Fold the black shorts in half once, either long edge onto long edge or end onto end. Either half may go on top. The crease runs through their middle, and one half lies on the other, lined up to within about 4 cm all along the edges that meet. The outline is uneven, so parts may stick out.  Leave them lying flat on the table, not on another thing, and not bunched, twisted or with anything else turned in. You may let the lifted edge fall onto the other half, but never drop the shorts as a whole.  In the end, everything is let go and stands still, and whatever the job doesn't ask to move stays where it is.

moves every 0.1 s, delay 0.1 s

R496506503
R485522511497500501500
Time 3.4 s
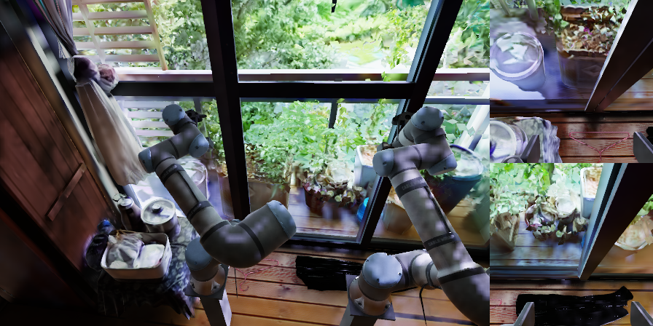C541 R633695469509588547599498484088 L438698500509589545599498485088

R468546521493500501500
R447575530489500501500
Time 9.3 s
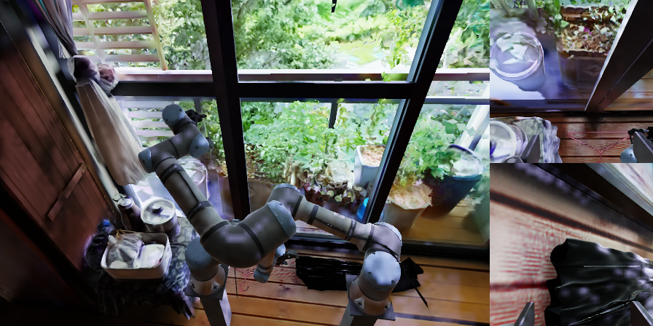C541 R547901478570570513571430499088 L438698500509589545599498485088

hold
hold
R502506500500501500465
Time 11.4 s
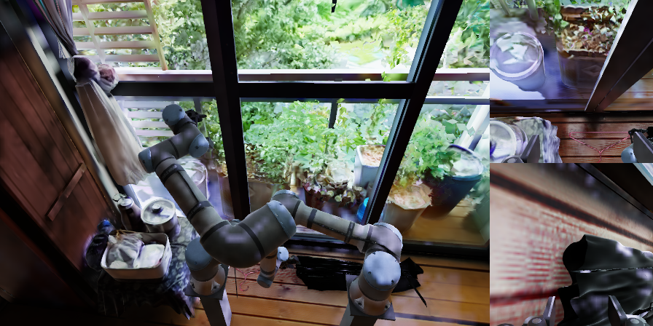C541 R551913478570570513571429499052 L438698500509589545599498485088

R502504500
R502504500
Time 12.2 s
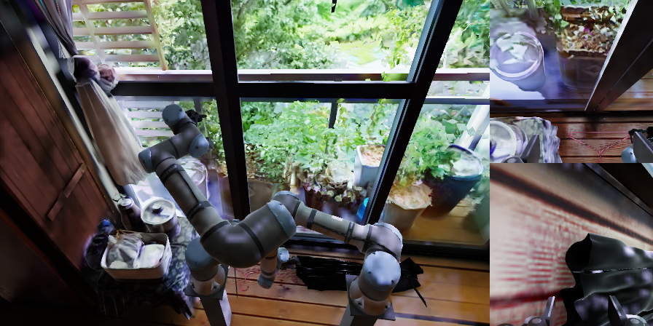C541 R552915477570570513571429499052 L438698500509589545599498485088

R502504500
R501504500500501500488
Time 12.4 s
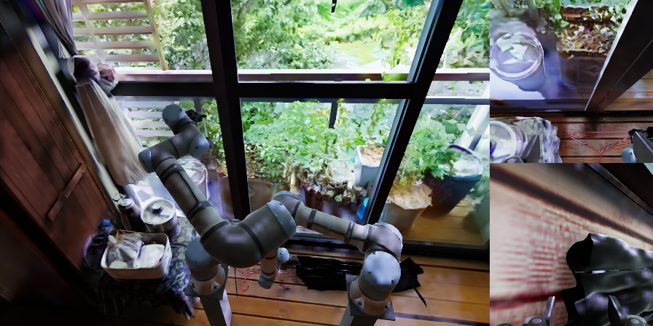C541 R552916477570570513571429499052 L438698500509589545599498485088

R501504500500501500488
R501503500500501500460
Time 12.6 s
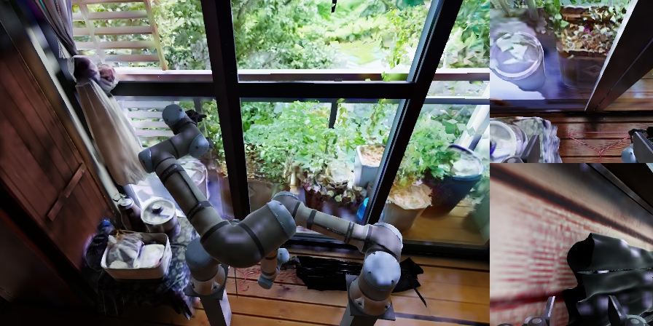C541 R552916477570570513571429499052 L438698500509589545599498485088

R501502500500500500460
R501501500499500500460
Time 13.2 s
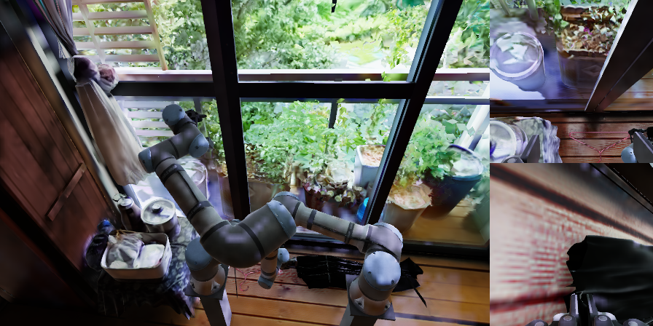C541 R552917477570570512571429499011 L438698500509589545599498485088

R500500500500500499491
R500500500500500499491
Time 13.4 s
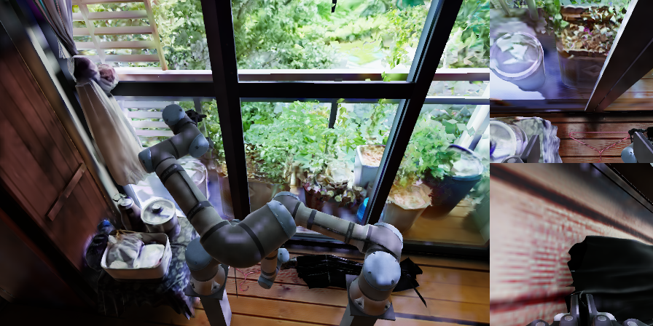C541 R552917477570570512571429499010 L438698500509589545599498485088

R503490500501500502491
R506479499501500505491
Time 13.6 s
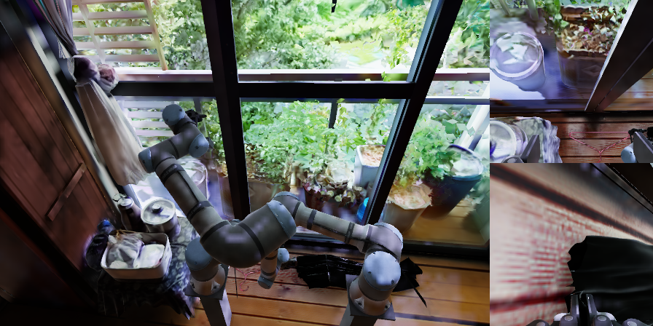C541 R552917477570570512570429499010 L438698500509589545599498485088

R512462499501500506491
R515447499501500506491
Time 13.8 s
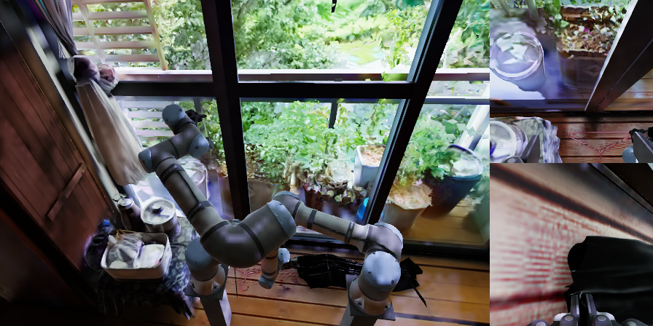C541 R554915477570571512571430499010 L438698500509589545599498485088

R524434498501500507491
R531426497501500508491
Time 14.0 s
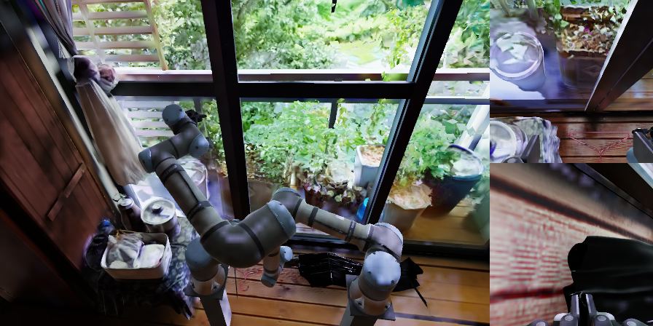C541 R555910477568572513573432498010 L438698500509589545599498485088

R540423496501500509491
R547422495501500509491
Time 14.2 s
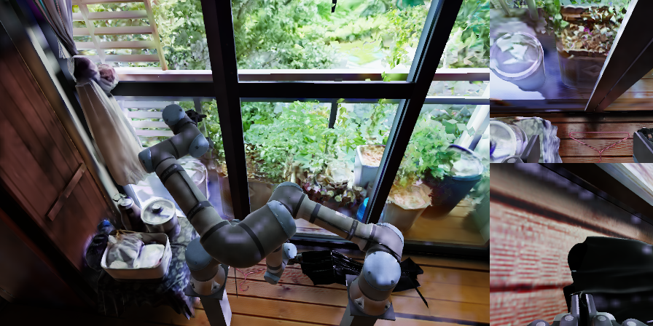C541 R559901477566574513575434498010 L438698500509589545599498485088

R538441496501500507491
R545445495501500507491
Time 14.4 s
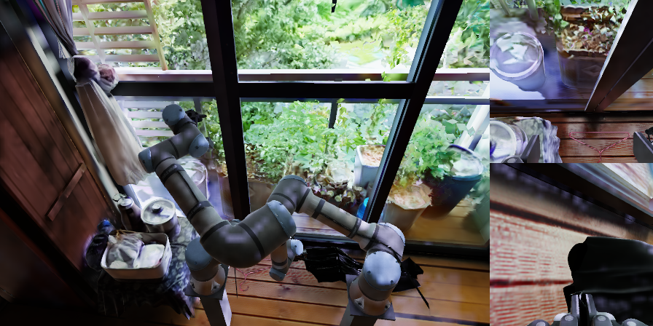C541 R564892476563576513577437498010 L438698500509589545599498485088

R552449494501500506491
R561448493502500509491
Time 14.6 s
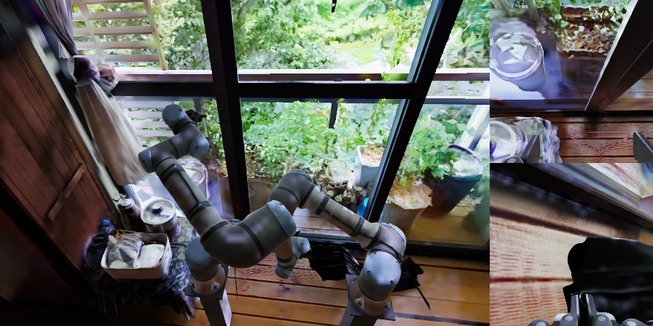C541 R571884475561578513579439498010 L438698500509589545599498485088

R568446493502500512491
R572445492503500518491
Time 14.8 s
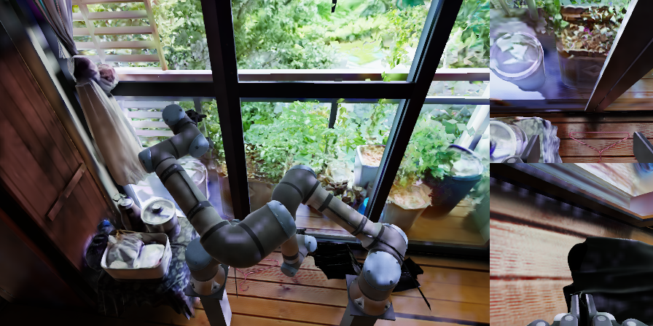C541 R577880474559580514581441497010 L438698500509589545599498485088

R555457494502500515491
R556457494502500519491
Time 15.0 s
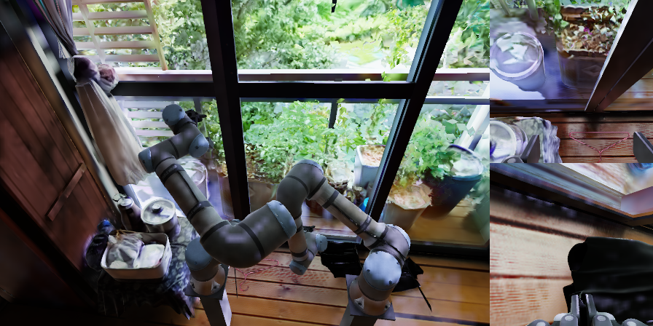C541 R588872473552584514585448497010 L438698500509589545599498485088

R555457494503500522491
R559455493503500526491
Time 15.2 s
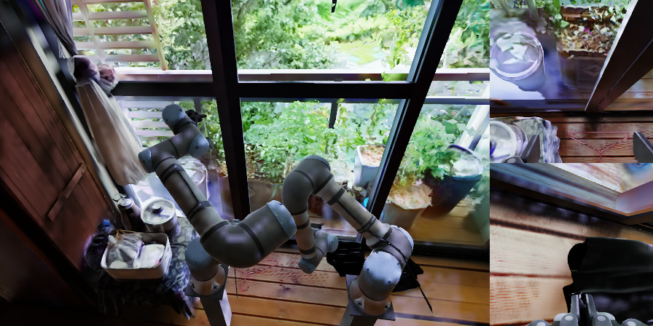C541 R594868472546588515589454496010 L438698500509589545599498485088

R560454493504500529491
R560454493505499531491
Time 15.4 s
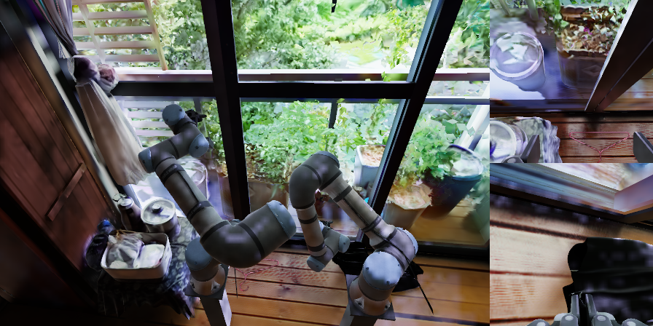C541 R599864471538591515592462496010 L438698500509589545599498485088

R558455494505499532491
R556456494506499533491
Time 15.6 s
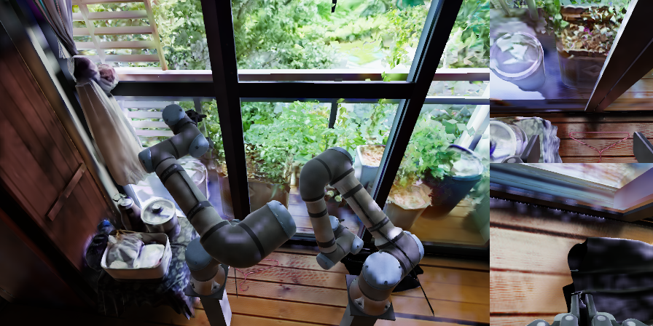C541 R607859470526595516596474495010 L438698500509589545599498485088

R553458495506500533491
R551459495506500533491
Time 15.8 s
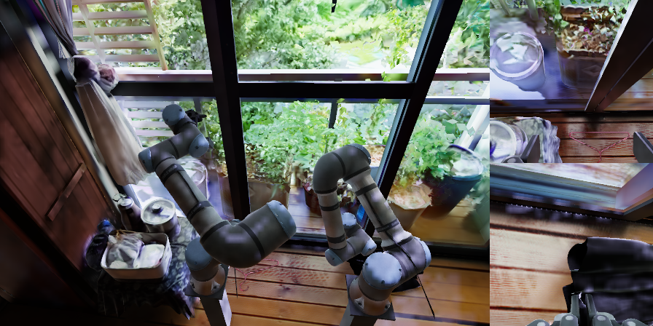C541 R614854469513598518599488495010 L438698500509589545599498485088

R550460496506500532491
R549461496506500532491
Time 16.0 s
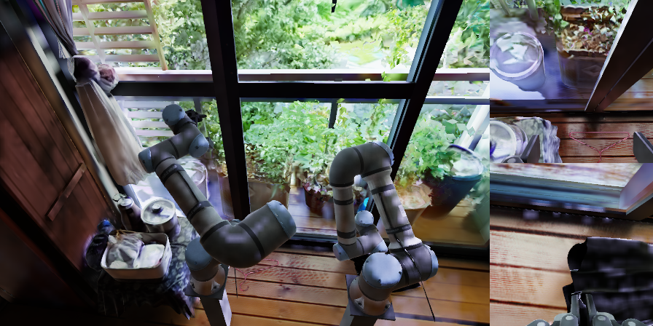C541 R620849469499598519600502495010 L438698500509589545599498485088

R548463497506500532491
R547464497506500533492
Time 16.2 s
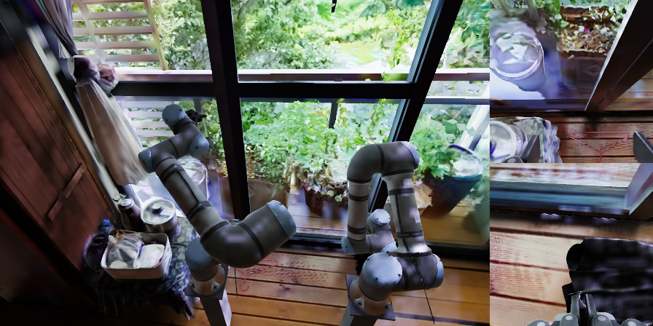C541 R627844468483596521598519495009 L438698500509589545599498485088

R545465497506500533492
R544465497506500533492
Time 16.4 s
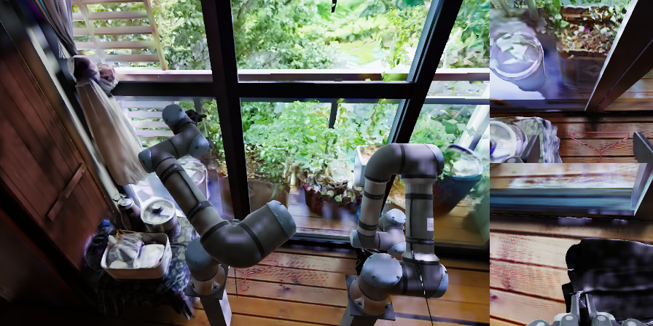C541 R633841467470593523595532495009 L438698500509589545599498485088

R541466498506501533492
R539468498506501532492
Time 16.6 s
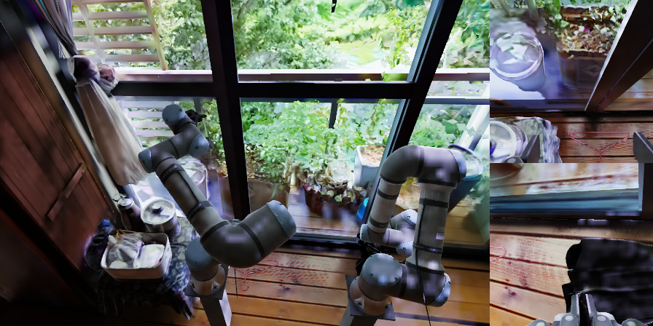C541 R636838466460589524591542496009 L438698500509589545599498485088

R535474498505501527492
R532480499505501522492
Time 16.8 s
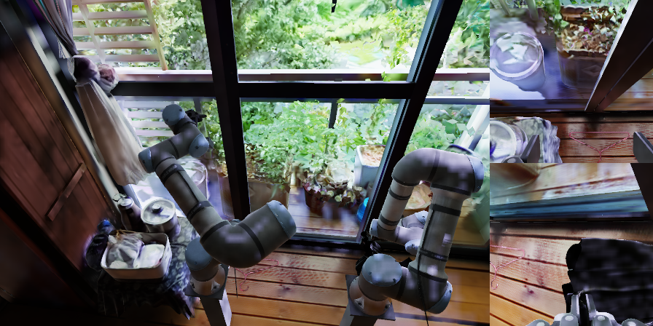C541 R641835466449582526584554497009 L438698500509589545599498485088

R529486499504501518492
R527490499503501515492
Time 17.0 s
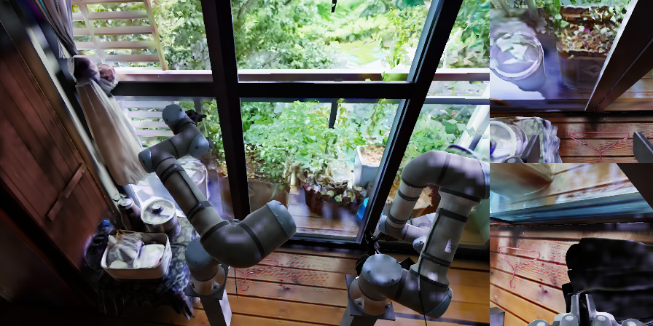C541 R646832465439575528577564498009 L438698500509589545599498485088

R526493499503500514492
R522495498502500512492
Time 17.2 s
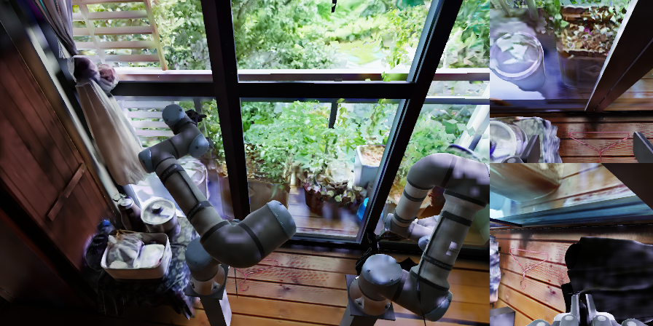C541 R648831465436571528574567498009 L438698500509589545599498485088

R522497498502500511492
R522499498502500510492
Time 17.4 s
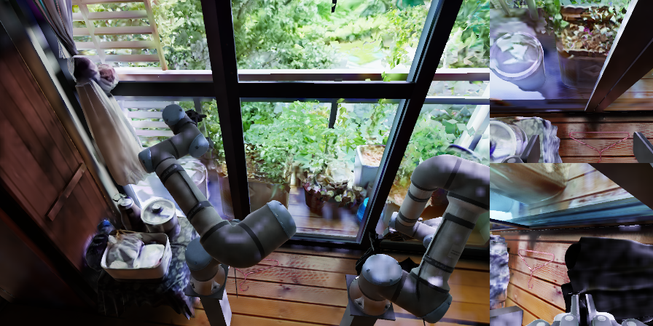C541 R651830465432568529570571499009 L438698500509589545599498485088

R523501498502500509492
R523502498501500509492
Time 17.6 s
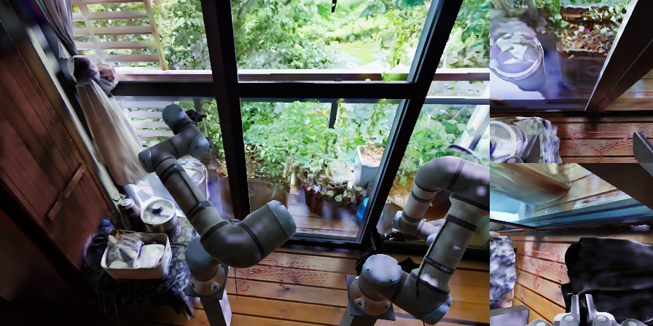C541 R653830465429564529567574499009 L438698500509589545599498485088

R524502498501500509492
R524502497501500509492
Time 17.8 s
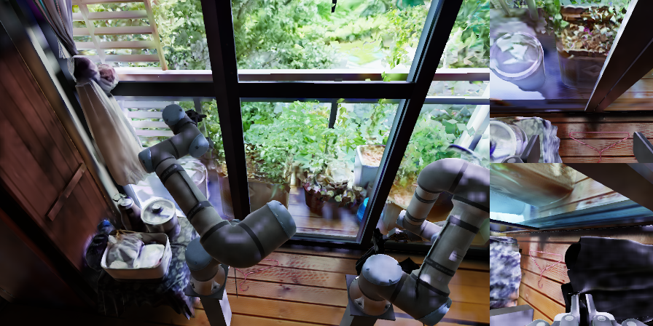C541 R656831464427562530564576500009 L438698500509589545599498485088

R524502497501500509492
R519501498501500507492
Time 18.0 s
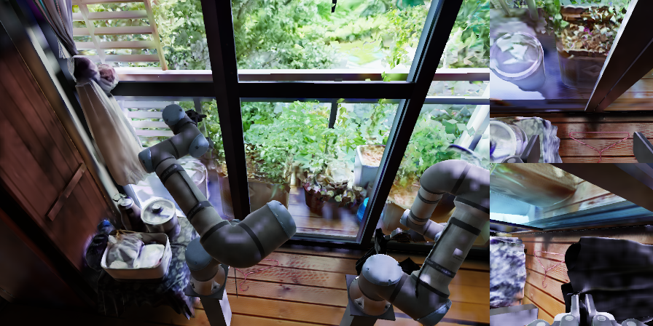C541 R659831464425559530561579500009 L438698500509589545599498485088

R519503498501500506492
R519505498501500506492
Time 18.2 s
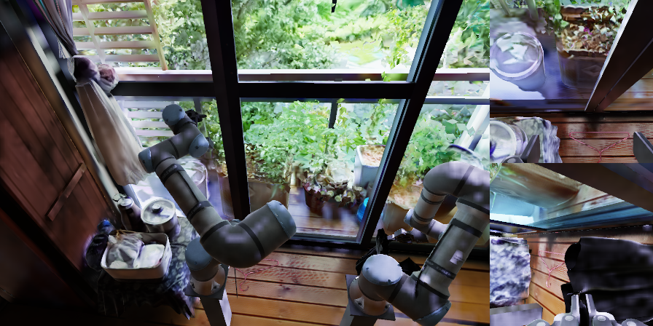C541 R662831464422555530558581500009 L438698500509589545599498485088

R520507498501500506492
R521508498501500506492
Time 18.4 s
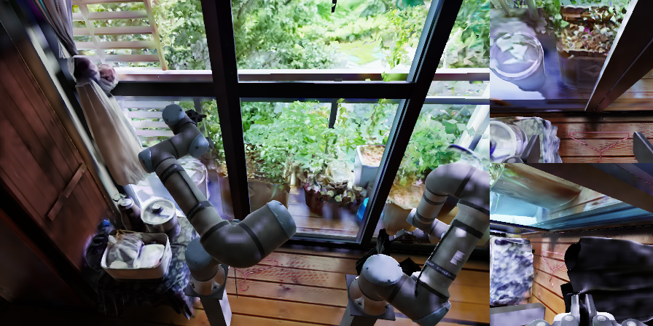C541 R664832463421554530557582500009 L438698500509589545599498485088

R522508498501500506492
R522508498501500505492
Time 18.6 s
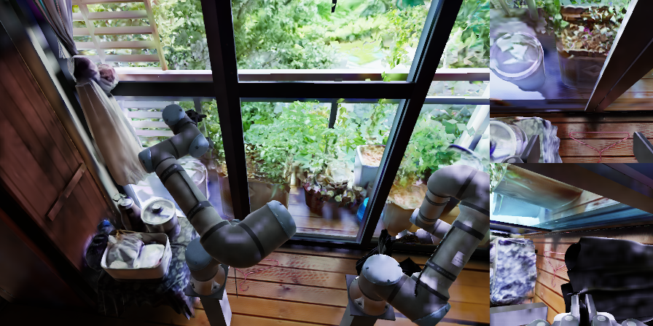C541 R666833463420552530555584501009 L438698500509589545599498485088

R523509498501500505492
R523509498501501505492
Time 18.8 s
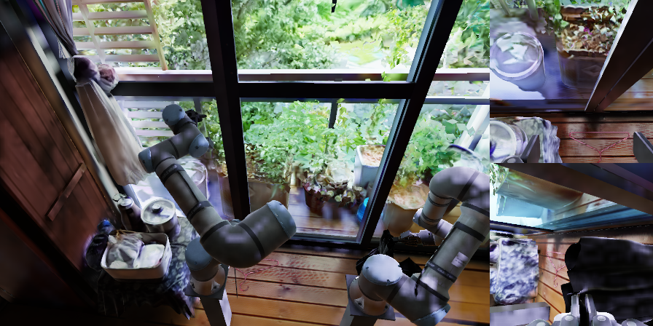C541 R670834463419549530552585501009 L438698500509589545599498485088

R518507498501501504492
R517508498501500504492
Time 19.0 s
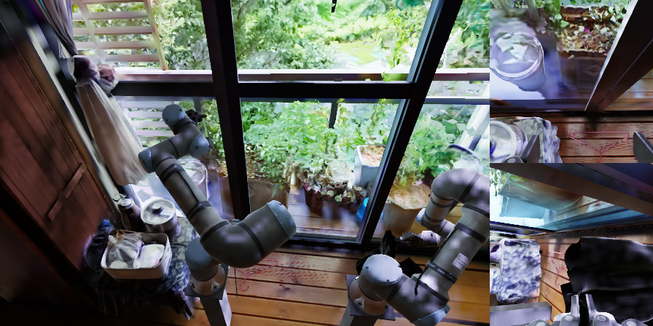C541 R672835463418548531551586501009 L438698500509589545599498485088

R517509498501500504492
R518511498501500504492
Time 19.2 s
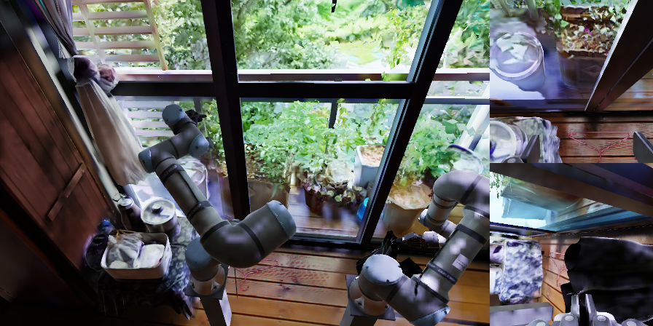C541 R674836462417547531549587501009 L438698500509589545599498485088

R520512498501500505492
R520513498501500505492
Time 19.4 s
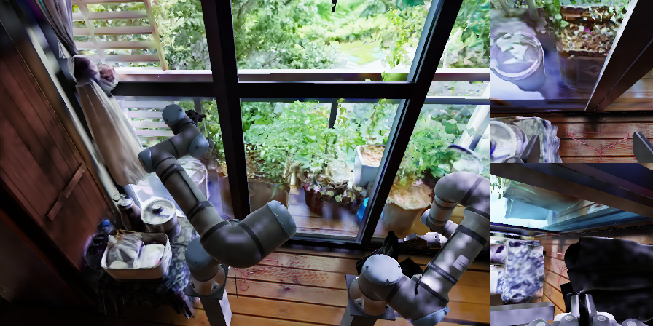C541 R676837462416545531548588502009 L438698500509589545599498485088

R521513498501500505492
R521513498501500505492
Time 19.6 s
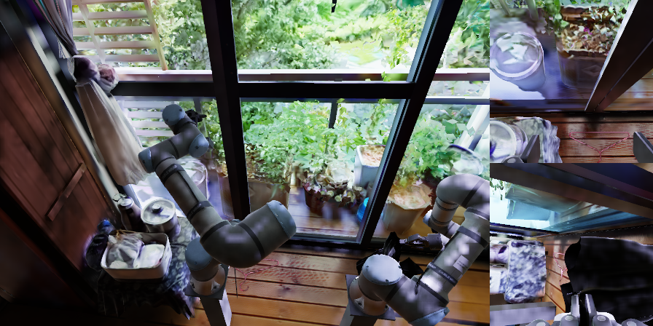C541 R678838462415543531546589502009 L438698500509589545599498485088

R521513498501500505492
R516510498501500503492
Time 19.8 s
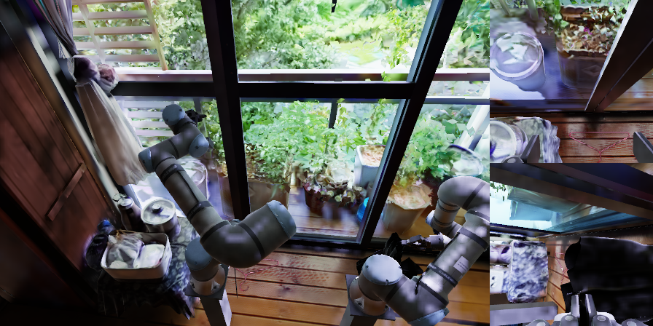C541 R681840462414541531544590502009 L438698500509589545599498485088

R516511498501500504492
R516512498500500504492
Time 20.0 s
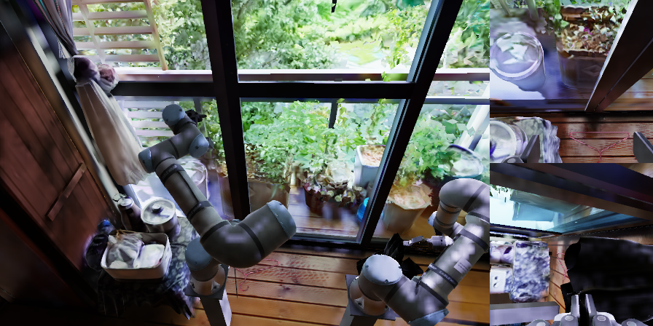C541 R683841461414539532542591502009 L438698500509589545599498485088

R517513498500500504492
R518514498500500505492
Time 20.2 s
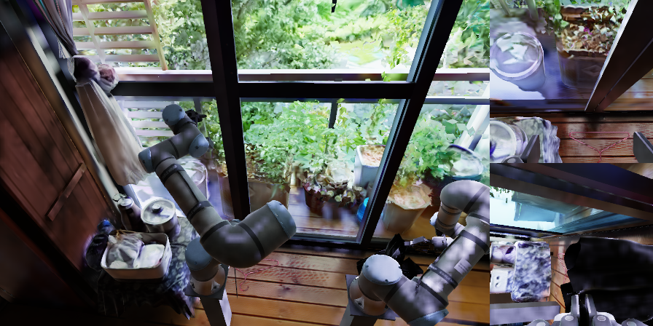C541 R685843461413538532541591503009 L438698500509589545599498485088

R518515498501500505492
R519515498501500505492
